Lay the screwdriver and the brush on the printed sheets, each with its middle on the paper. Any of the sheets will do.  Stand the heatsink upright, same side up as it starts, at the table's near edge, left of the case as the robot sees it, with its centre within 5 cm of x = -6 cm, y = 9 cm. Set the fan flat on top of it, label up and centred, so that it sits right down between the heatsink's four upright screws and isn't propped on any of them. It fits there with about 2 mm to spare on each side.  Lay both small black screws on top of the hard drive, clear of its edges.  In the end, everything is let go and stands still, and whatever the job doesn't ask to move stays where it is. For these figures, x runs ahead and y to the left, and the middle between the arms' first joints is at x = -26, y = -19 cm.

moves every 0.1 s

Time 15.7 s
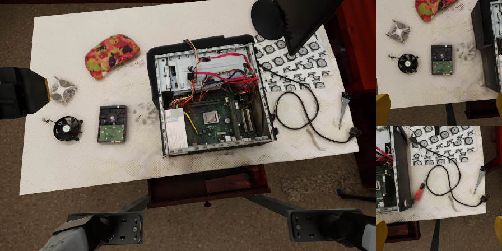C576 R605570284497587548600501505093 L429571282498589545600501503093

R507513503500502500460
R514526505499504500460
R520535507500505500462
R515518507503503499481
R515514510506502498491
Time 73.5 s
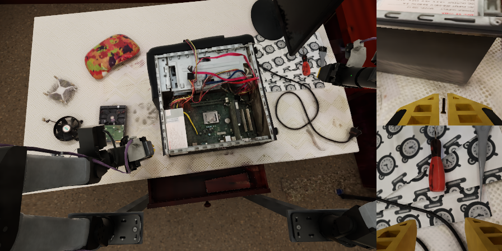C576 R624655336487583554597521492039 L471656269573562528533503406003

L464503502477485517498
L458503509480485516498
L463504507483488513498
L464505506484489513498
L463505509486490514498
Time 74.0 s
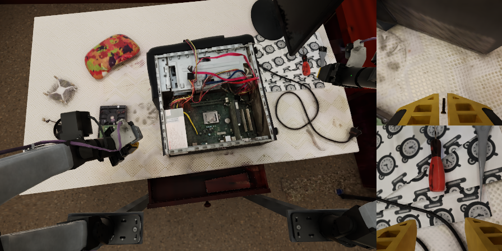C576 R624655336487583554597521492039 L457655275555580525549494413003

L469504509489492512498
L467505511489491513498
L465508510487490514498
L470508507488491511498
L467508510488489513498
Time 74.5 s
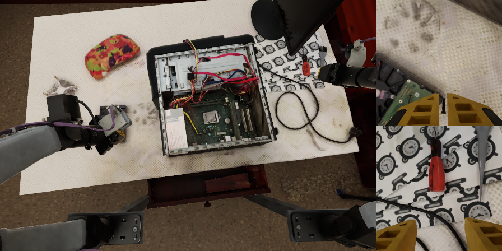C576 R624655336487583554597521492039 L444655282538590523558496418003

L464509510486488514498
L470509509488489511498
L466509511488488512498
L465511508488488513498
L467511509489488512498
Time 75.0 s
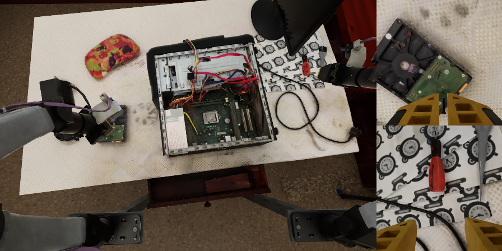C576 R624655336487583554597521492039 L433655288521596516566498425003

L473517506490490510498
L479523502491491508498
L484526500492492506498
L486523501494493505498
L488519504498495504498
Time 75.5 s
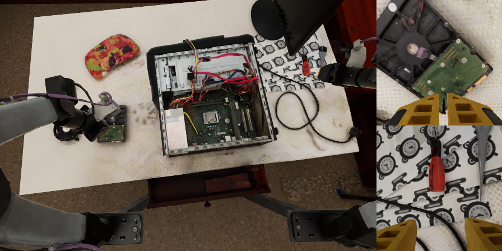C576 R624655336487583554597521492039 L427661288512599508571497430003

L490516507500496503498
L492516507501496502498
L493517507501496501498
L494514506501496501498
L494514505501497501498
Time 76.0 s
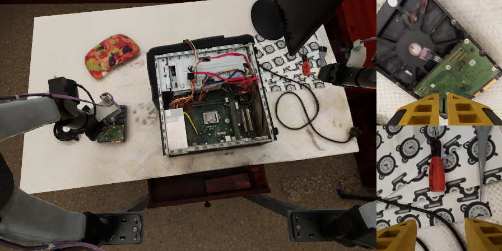C576 R624655336487583554597521492039 L426664289511599508572498430003

L495515504501497501498
L495515503500497501498
L496513502500497501498
L496511501500497501498
L496510501500497501498
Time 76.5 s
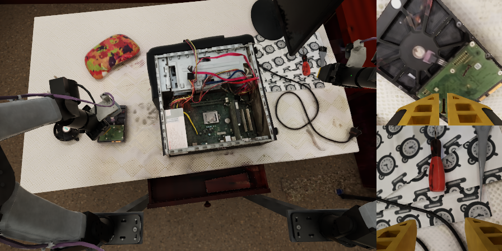C576 R624655336487583554597521492039 L426666290510599509572499430003

L496510500499497501498
L497510500499497500498
L497509499499497500498
L497505500
L498502501
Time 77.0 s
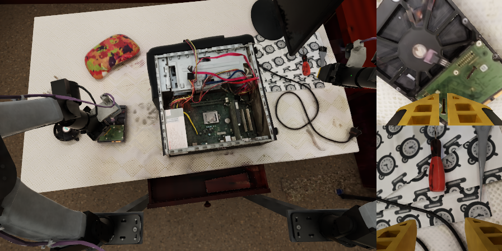C576 R624655336487583554597521492039 L425668289510599508573498432003

hold
hold
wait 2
L500504499
L500507499
L501508499
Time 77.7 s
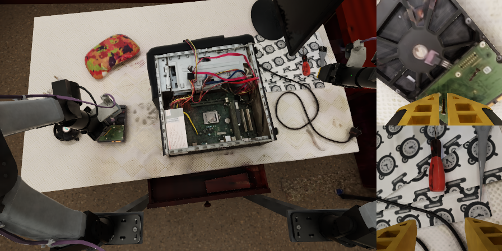C576 R624655336487583554597521492039 L425669290510599508574499433003

L500506500
L500502500500500500514
L500501500500500500510
L501499499500500500506
L501498499
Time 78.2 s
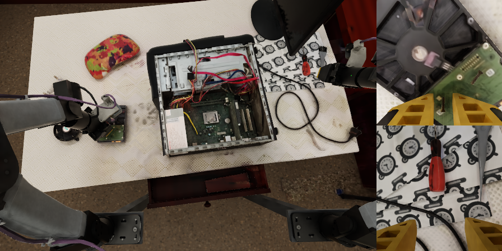C576 R624655336487583554597521492039 L425670290510599508574499433013

L498481501500496500518
L495463502500492500518
L489450506501485500510
L484441512503479501500
L475448517503476501500
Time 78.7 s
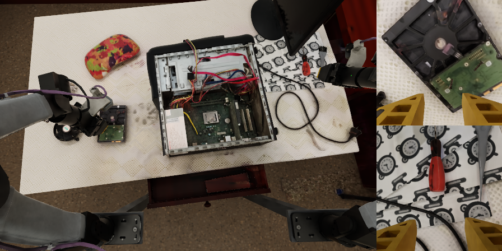C576 R624655336487583554597521492039 L422661291508599510581499442030

L471459515500475500500
L478473508498481499500
L476480509498484499500
L473487509497485499500
L467489514498484499500
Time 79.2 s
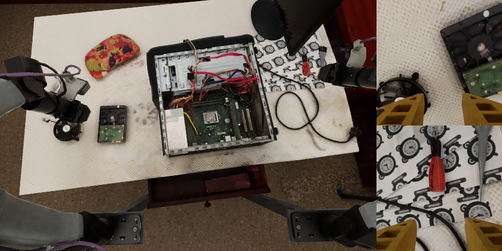C576 R624655336487583554597521492039 L409651299504599515594501467030

L463492516498482499500
L464493516498482499500
L469494514498483499500
L469494514498483499500
L467494514498482498500
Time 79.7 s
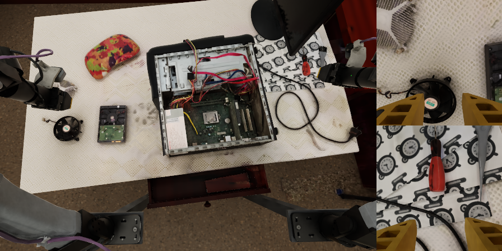C576 R624655336487583554597521492039 L394650307501599516599501489030

L468495514498483499500
L467495514498482499500
L467495513498482498500
L470495513498483498500
L469495513498482498500
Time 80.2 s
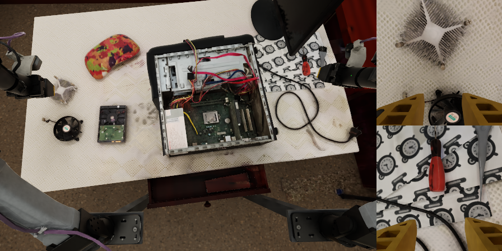C576 R624655336487583554597521492039 L379649315498598517599500512030

L468496513498481498500
L472497512498483498500
L475505509497485498500
L481512506497487498500
L484515505497489498500
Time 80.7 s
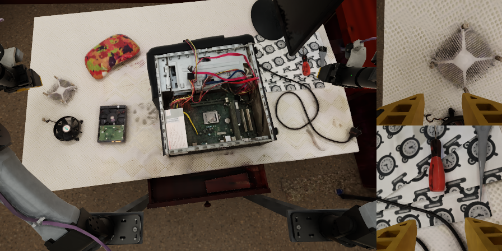C576 R624655336487583554597521492039 L367651322495598518595499531030

L491517502497492498500
L495514501497495499500
L498511500498498500500
L498508501
L498506503
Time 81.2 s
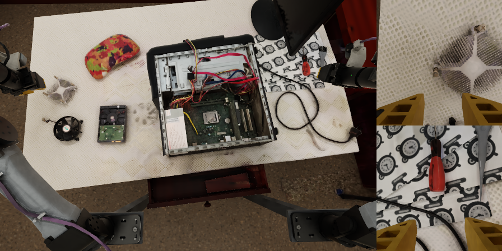C576 R624655336487583554597521492039 L365657322496599515593499536030

L497507504
L497508504
L496507505
L496504506
L495501507
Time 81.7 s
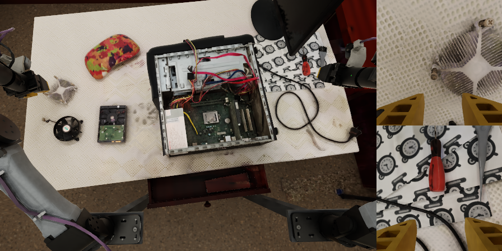C576 R624655336487583554597521492039 L366661321497599512593498536030

L495498507
L495497507
L496497506
L496497506
L497498505
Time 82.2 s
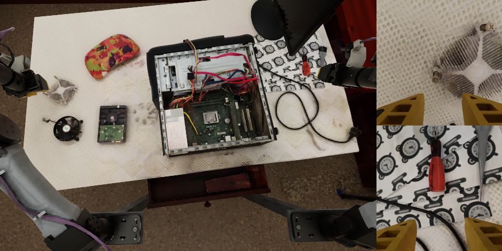C576 R624655336487583554597521492039 L365661322496599513593499536030

L498498504
hold
hold
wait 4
L499505499
L498511498
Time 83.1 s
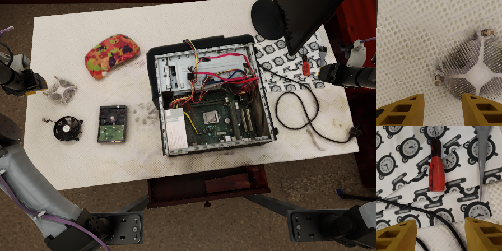C576 R624655336487583554597521492039 L364661323495599514593499536030

L497516498
L497519497
L498516496
L499515496
L499513496
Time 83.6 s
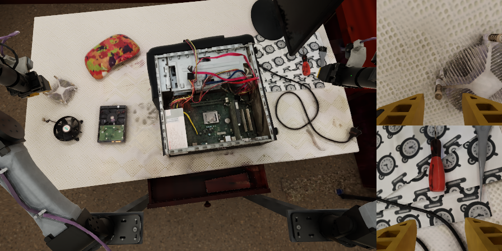C576 R624655336487583554597521492039 L364665324495599515593500536030

L499513496
L499514496
L499515496
L499513496
L499509496
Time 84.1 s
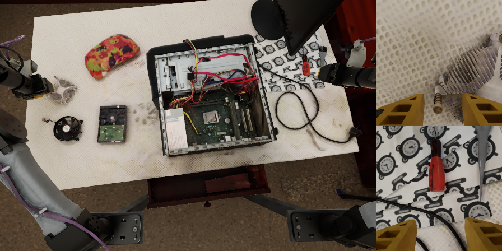C576 R624655336487583554597521492039 L364670324495599514593499536030

L498505498
L497502499500500500491
L498502498500500499491
L498502498500500499495
L499501497
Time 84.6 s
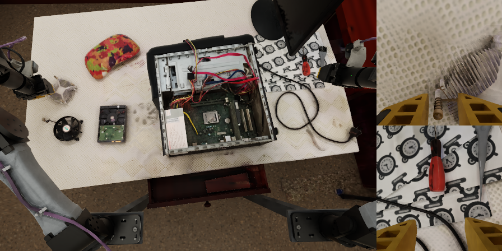C576 R624655336487583554597521492039 L364671324495599514593499536022

L498500497
L498499497
L498499497500500500479
L499499497500500500479
L501500498500500499493
